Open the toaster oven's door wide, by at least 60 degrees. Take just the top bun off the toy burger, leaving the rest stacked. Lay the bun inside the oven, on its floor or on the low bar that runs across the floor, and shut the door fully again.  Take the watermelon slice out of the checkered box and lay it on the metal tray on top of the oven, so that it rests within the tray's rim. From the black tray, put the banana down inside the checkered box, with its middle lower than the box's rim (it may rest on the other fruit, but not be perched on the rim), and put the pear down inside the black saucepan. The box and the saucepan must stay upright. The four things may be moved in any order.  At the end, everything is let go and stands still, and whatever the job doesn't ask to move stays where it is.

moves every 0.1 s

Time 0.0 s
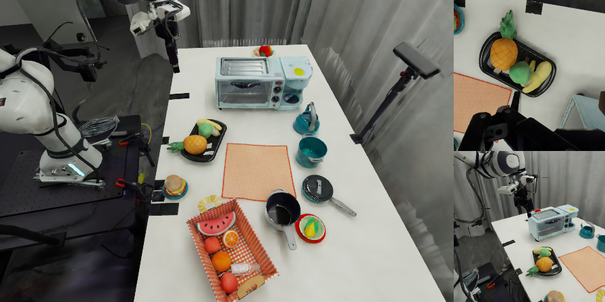C552 R451617435506600494479507597089e347520381

R506512496500492501500
R511524491500485501500
R517535487501479501500
R522542484501476502500
R524544483501474502500
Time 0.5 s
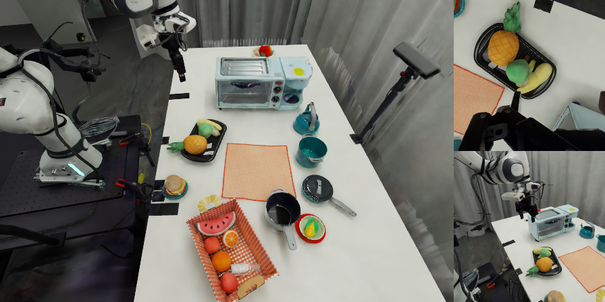C552 R455627432504600496460505591089e352519382

R524543483500473501500
R524542484500473501500
R524541485500473501500
R524540485500473501500
R525540484500473500500
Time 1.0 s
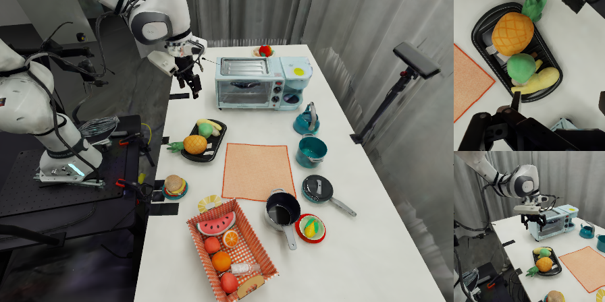C552 R462642426502600498432503573089e365520384

R525541484501473500500
R525541483501473500500
R524539483500474501500
R523534485500477500500
R522527488500481500500
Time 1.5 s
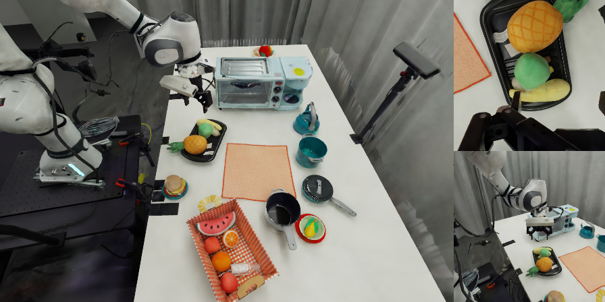C552 R467657421500600500413500549089e377523385

R519517493500487499500
R518513494500489499500
R518510494500490499500
R517509493500490499500
R516509493500491499500
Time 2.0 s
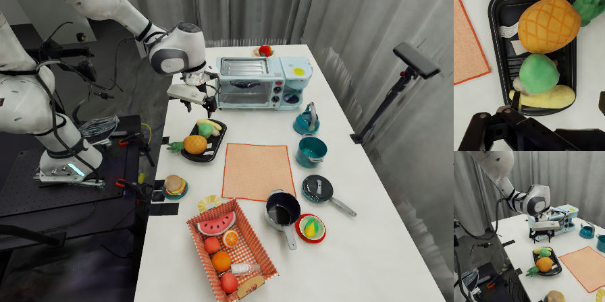C552 R470663420499600500407499538089e383525386

R516509493500492499500
R515509494500493499500
R515508494500493498500
R515508494500493498500
R513505495500495498500
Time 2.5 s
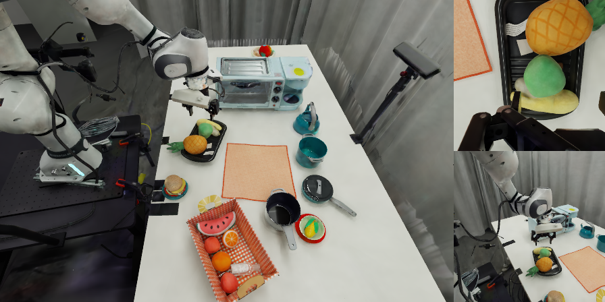C552 R471666418498600500405498531089e386526387

R512502495500497498500
R511500496
R511499496
R510499497
R510499497
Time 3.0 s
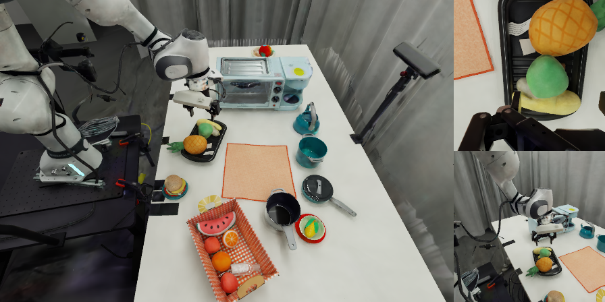C552 R473667418499600501404499529089e387527387

R508499497
R506500497
R503500499
hold
hold
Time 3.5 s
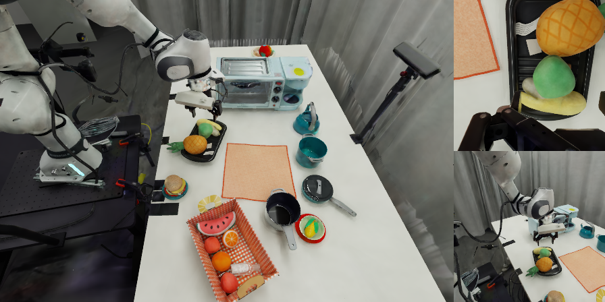C552 R475666417500600500404500528089e388527386

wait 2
R499515502
R498527503
R497536503
R496532503
R496528502
